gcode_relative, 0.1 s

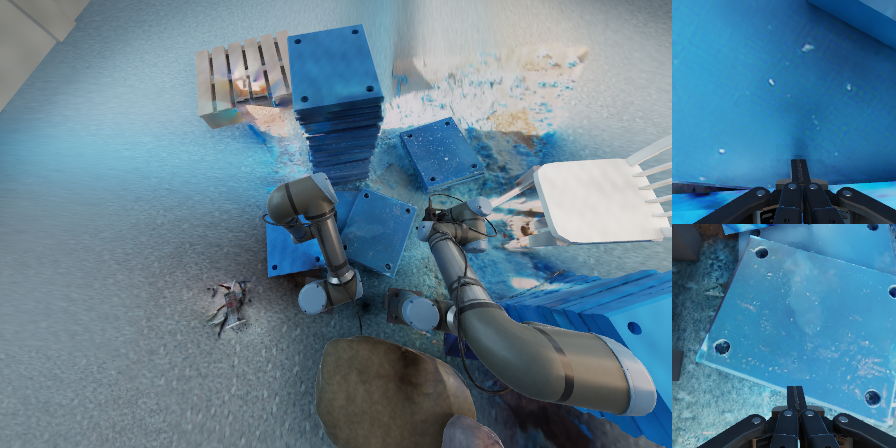R 377 -251 386, -2 37 -93, 100 4 0, 1. L 437 268 84, 1 0 -100, -98 -18 -1, 0. Camera 75 74 1317, 29 9 -95, 12 -99 -6

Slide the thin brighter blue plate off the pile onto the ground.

T1 G91 G1 X0.0 Y0.0 Z0.0 A0.0 B0.0 C0.0 S0.0
T2 G91 G1 X-0.2 Y2.0 Z0.0 A0.1 B0.0 C0.2 S0.3
